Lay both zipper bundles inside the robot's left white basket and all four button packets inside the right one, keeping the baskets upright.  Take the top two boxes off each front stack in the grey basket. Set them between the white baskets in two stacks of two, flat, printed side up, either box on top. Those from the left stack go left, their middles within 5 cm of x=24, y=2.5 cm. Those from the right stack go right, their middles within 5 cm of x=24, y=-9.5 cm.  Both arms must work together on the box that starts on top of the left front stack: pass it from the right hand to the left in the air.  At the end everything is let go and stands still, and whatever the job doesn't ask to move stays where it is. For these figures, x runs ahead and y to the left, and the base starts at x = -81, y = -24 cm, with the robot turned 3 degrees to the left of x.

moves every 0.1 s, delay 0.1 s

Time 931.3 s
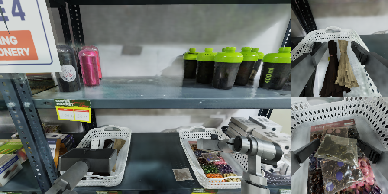C519 R579615387513567573598500482075e564617286 L451592366503536593600501496047e426627275 E500519

R500500500500499499518
R500500499500500500513
hold
hold
hold
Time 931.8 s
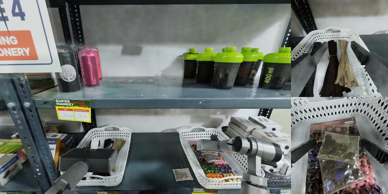C519 R579616386513568572598499483091e564617286 L451592366503536593600501496047e426627275 E500519

hold
R496478498505500499500
R492456496509500498500
R488456496514500497500
R486462496518499497500
R492482497509499498500
R498497499
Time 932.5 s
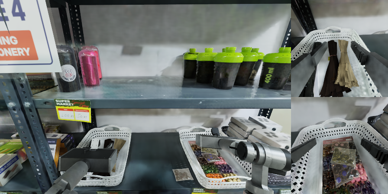C519 R575598385516550585598499483091e561618283 L451592366503536593600501496047e426627275 E500519

hold
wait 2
R478496489500497500500e490500494
R431487461500491500500e468497480
R404478438500487501500e454494470
R427479446501489501500e464493475
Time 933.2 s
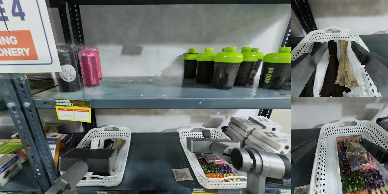C519 R555594373508550586600498492091e554618278 L451592366503536593600501496047e426627275 E500519

R471490476501496501500e485497489
R495499496
hold
hold
hold
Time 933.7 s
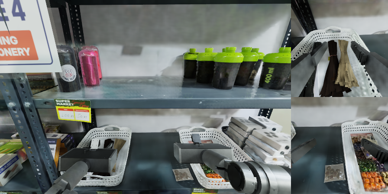C519 R542589363502549587600500498091e547617273 L451592366503536593600501496047e426627275 E500519

R492504497499498501500e504501503
R473516491495495502500e513505508
R460534483491493501500e522508512
R462548476488494499500e528510513
R476552474487497496500e527507513
R490536482491499496500e518504509
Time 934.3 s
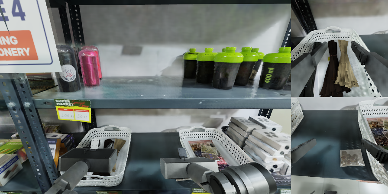C519 R526606355494562578600502506091e555620277 L451592366503536593600501496047e426627275 E500519

R498514493496500498500e507501504
hold
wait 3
R500501501
R500502502
R500503502
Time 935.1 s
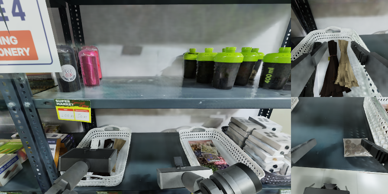C519 R524613352495566575600500506091e559621279 L451592366503536593600501496047e426627275 E500519

R499504502
R500502501
R500502501
R499503501
R499503501
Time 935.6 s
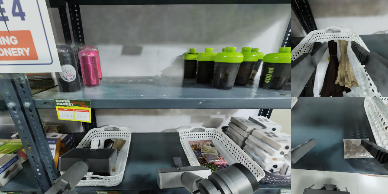C519 R524614353496566575600499506091e560622278 L451592366503536593600501496047e426627275 E500519

R500503502
R500502501
R500502501
R500502502
R499503501
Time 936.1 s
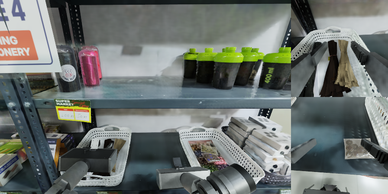C519 R524616353496566575600499506091e561622277 L451592366503536593600501496047e426627275 E500519

R499503501
R500502501
R500502501
R500503501
R500504501
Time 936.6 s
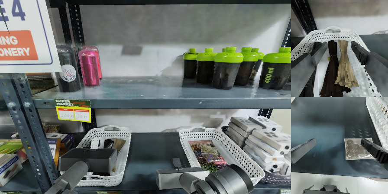C519 R524617354496566575600499506091e561623277 L451592366503536593600501496047e426627275 E500519

R500504501
hold
R500502500
R499503500
R500504500
